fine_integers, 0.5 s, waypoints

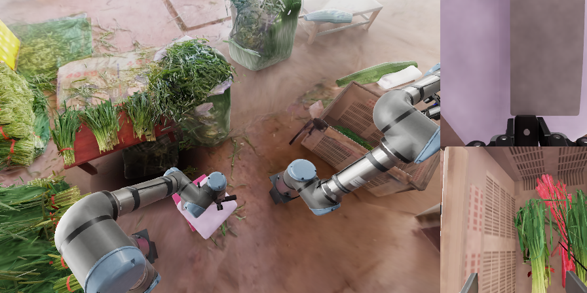R 4 -1052 463, 21 37 -90, 38 -88 -27, 88. L 67 -31 264, 0 0 -100, 98 -19 0, 27. Camera -183 61 1347, 44 -19 -88, -39 -92 0
400,-105214,46329,-27313,-4894,-4016,8760,6685,-3090,26441,-24251,-19925,-10,2708

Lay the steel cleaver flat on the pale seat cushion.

381,-105261,46344,-27238,-4908,-3995,8760,6568,-3389,24211,-24195,-19959,-22,5224
